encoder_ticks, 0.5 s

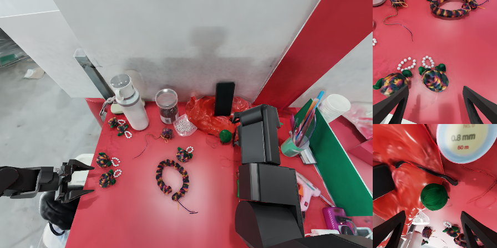R joints -16 -9 -7 -83 -27 -78 69, 515 -164 89, 23 27 -93, -96 -7 -26, 77. L joints -7 -54 -20 73 -10 -55 29, 342 363 66, 19 -71 -67, -97 -26 0, 76. Torso joints 20. Base. Camera 223 20 662, 50 1 -87, 1 -100 -1
1871,1942,1973,1099,1743,1158,2835,77,1968,1438,1819,2878,1931,1423,2383,76,20,0,0,2048

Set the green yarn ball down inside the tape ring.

1868,1937,1973,1104,1742,1156,2837,77,1968,1438,1819,2878,1931,1423,2383,76,20,0,0,2048
